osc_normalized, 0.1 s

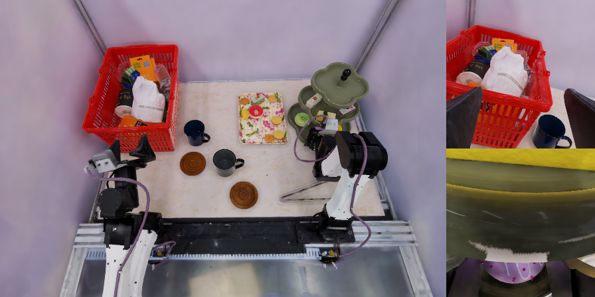R 407 -351 35, 95 -19 -25, -19 -98 0, 61. L 206 323 345, 94 15 31, 7 -97 25, 86. Camera -170 27 954, 49 3 -87, 0 -100 -4

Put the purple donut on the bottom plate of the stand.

[0.000, 0.000, 0.000, 0.000, 0.000, 0.000, -0.67, 0.000, 0.000, 0.000, 0.000, 0.000, 0.000, -1.00]
